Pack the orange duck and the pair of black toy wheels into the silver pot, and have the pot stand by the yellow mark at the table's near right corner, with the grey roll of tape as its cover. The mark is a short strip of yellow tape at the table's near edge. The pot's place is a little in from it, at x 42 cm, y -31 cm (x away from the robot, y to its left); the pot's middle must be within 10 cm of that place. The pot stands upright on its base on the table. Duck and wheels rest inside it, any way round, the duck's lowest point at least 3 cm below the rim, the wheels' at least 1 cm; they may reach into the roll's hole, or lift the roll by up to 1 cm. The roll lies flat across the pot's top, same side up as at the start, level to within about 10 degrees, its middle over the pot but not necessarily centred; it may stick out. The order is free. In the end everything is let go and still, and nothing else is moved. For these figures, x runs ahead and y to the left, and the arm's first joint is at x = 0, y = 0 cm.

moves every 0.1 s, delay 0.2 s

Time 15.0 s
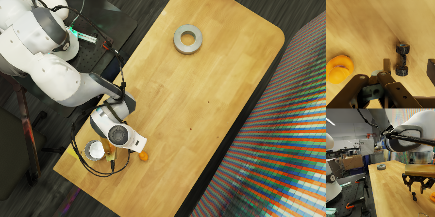C583 R453848255500600500468500595044e399700316

R503530497
R503527496
R503521496
R503515496
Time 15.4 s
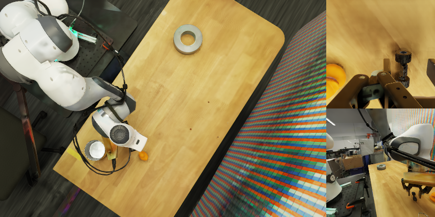C583 R453856255500600500468500595044e401704312

R503510496500500500460
R503506497500500500460
R503504497500500500460
R502504497500500500468
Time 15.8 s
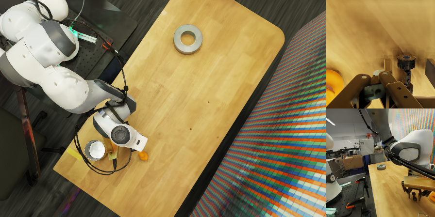C583 R453859255500600500468500595033e403706311

R502504498500500500476
R502504498500500500480
R501504499500500500480
R501504499500500500480
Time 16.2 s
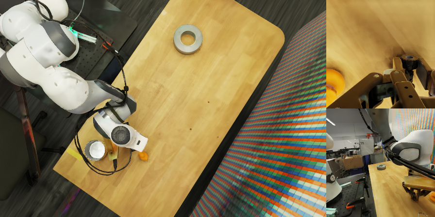C583 R454859255500600500468500595020e402706311

R501504499
R501504499
R501504499
R501504499
R501488499
R500473498501501500490
R492454496501513500490
R482437497501525500490
R466432497502536500490
R453434497502542501490
R441447499502545500490
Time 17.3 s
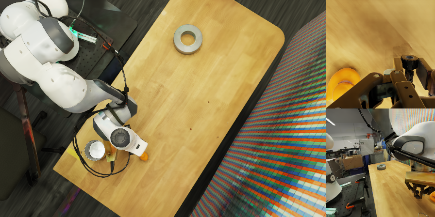C583 R453849250501600499486502599020e400702314

R435459500502546500490
R433470501503546499490
R433477502503546499490
R435482501503546499490
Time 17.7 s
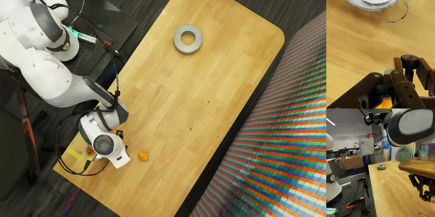C583 R437838243499600498531502595020e394695320

R437485501503545499490
R451494505503535498490
R464503509503524498490
R481503513502514498490
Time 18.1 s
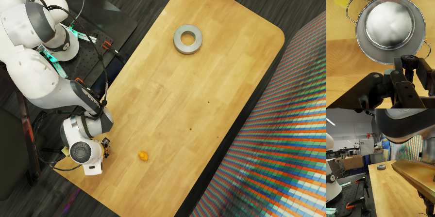C583 R419836237498600498568503573020e391693321

R492501514502507498490
R498499513501504498490
R500498512501503497490
R500497511501502497490
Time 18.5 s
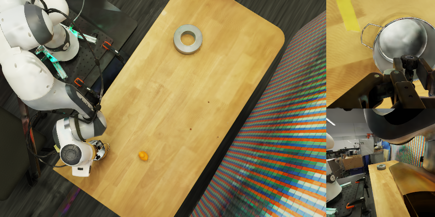C583 R414837238498600499575502566020e389693321

R500497511501502498490
R499496510
R499495508
R499494506
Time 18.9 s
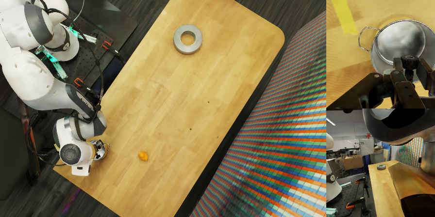C583 R414838239499600500576501564020e389693321

R499494503
R499495502
R499498501
hold
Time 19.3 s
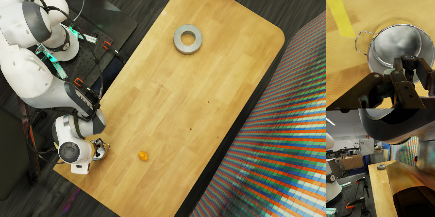C583 R414837240500600500577500564020e388692322

hold
R500502499
R500502498
R500502498
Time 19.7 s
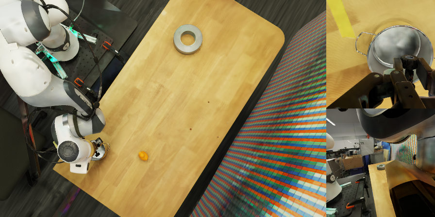C583 R414836241500600500577500564020e388692323

R500502498
R500502498
R500502498
R500502498
R501513500
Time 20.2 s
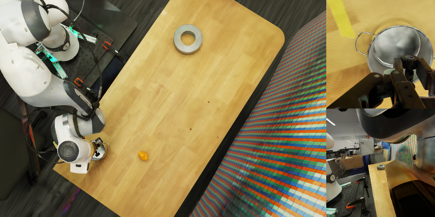C583 R414836241500600500577500564020e388692322

R501523503
R501536502
R502544501
R502542499
R502535498
R502523496
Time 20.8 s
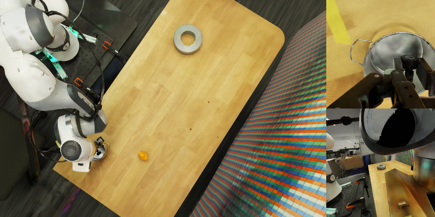C583 R413846242499600501576500564020e390696318

R502512494
R503505493499500499514
R503503493499500499507
R503502494499500499507
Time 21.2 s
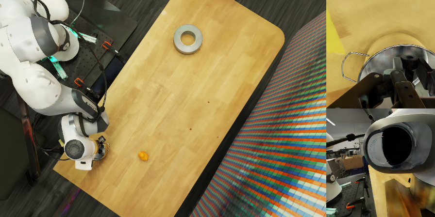C583 R413852243499600501576500564020e392699314

R503502495
R503487495
R502471495
R504456496
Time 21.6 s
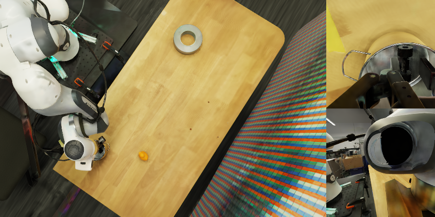C583 R413852242499600501576500565026e391698315

R505443498
R523443498500499500540
R541447497500498500540
R564462495500497501539
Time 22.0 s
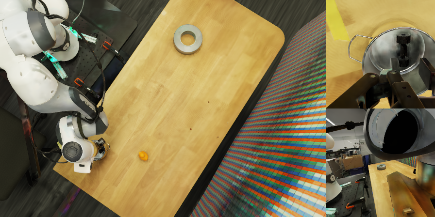C583 R416841240501600500576499565029e391695319

R580475493500497502530
R588487490501497502522
R590496486501496503514
R585505482501497503506
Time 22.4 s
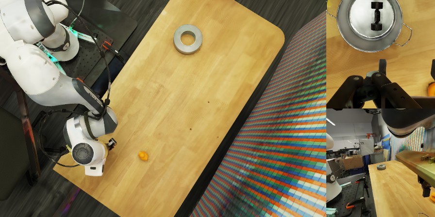C583 R437829239503600500572498569062e394694323

R581511479500497504500
R560521481500499504500
R542527483500500504500
R522523486500501504500
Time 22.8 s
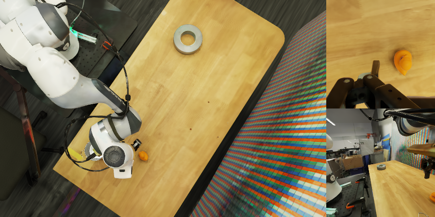C583 R461829237503600501568497573068e402699319

R509516489499502504500
R503507491499502504500
R502501494499503503500
R501498495499503503500
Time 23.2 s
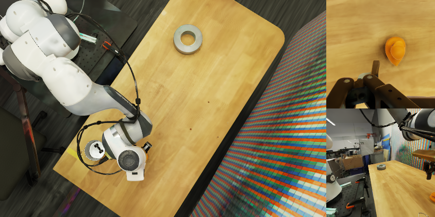C583 R466836235503600502568497574068e406705315

R500498496499502503500
R500500497499502503500
hold
R501502500
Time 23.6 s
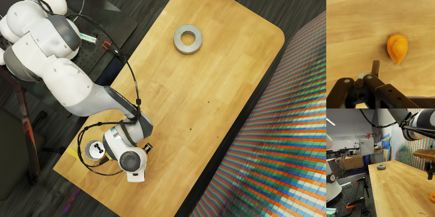C583 R466835234501600501569499573068e407705314

R501502500
hold
hold
hold
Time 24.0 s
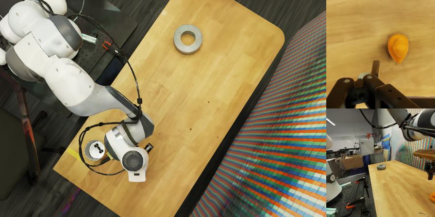C583 R467835234500600500569500572068e408706314

hold
hold
hold
hold
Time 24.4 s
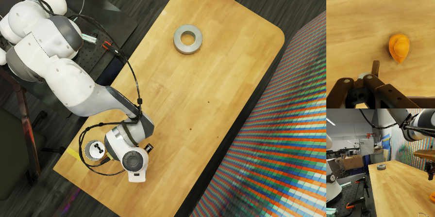C583 R467835233500600500569500572068e408707314

R500512501500498500500
R500525501500497500500
R500539501500496500500
R501550499499495499500
R503547497499496498500
R504539496499496498500
R505525495499497498500
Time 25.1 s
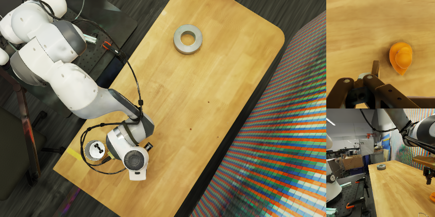C583 R465847235498600501568500573068e410710311

R505513494498497498500
R505504494498497498460
R505501495498497498460
R504500496499497498460
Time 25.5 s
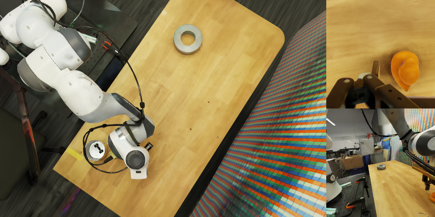C583 R466853235498600502568500573065e412715309

R503501497499498498460
R503501497499498498460
R503502498499498498461
R502502499499499498470
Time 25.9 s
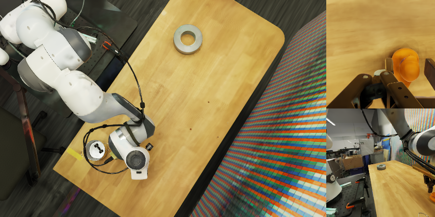C583 R466853234498600501567501574030e412715309

R501502500500499498477
R500502501500500499477
R500502502501500499477
R500502502
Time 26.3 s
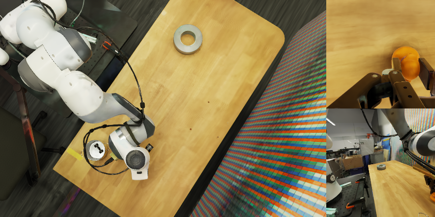C583 R467853233499600500566501575023e412715308

R500502502
R500502502
R500502502
R499488502
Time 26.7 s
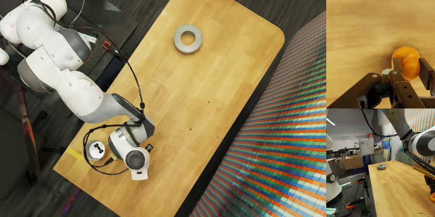C583 R467853233500600500566500575023e412715308

R497474502
R484458503500501500490
R470442505500502500490
R447436509501503501490
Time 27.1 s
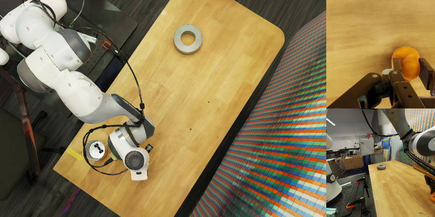C583 R467851232501600500566500575023e410713309

R428437514501504502490
R415446519501505502490
R409455522502505502490
R409463524502505501490
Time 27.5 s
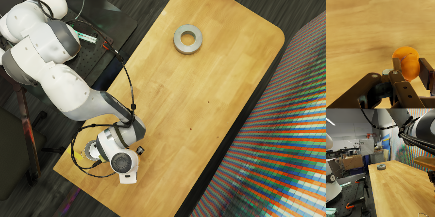C583 R452838230501600499569500573023e402704313

R410467524501505501490
R416473522500505500490
R423476521500504500490
R444488518499503500490
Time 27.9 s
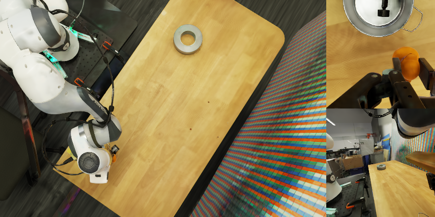C583 R426832233500600501573500569023e392695320

R463498515
R482499512
R494497509
R498493506
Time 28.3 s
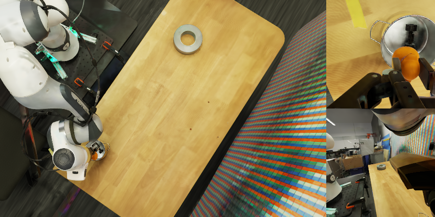C583 R411832236500600501574500567023e387691323

R499491504
R499490503
R499490503
R499491504
R499492504
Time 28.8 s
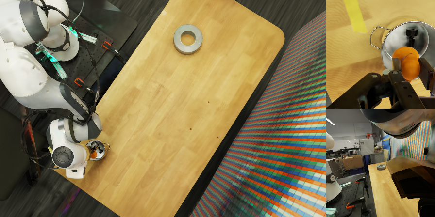C583 R411832237500600500574500567023e387691324

R499494504
R499497503
hold
hold
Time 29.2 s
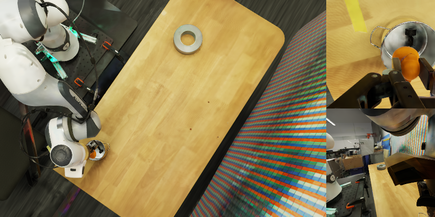C583 R410830237500600499574500567023e386690325

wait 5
R501501499
R501501498
R501501498
R501514496
R501526495
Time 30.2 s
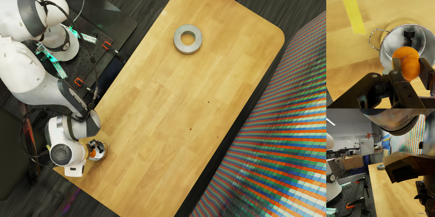C583 R410830238500600500574500567023e386690325

R501541495
R502552493
R503549492
R504543491
R505528491
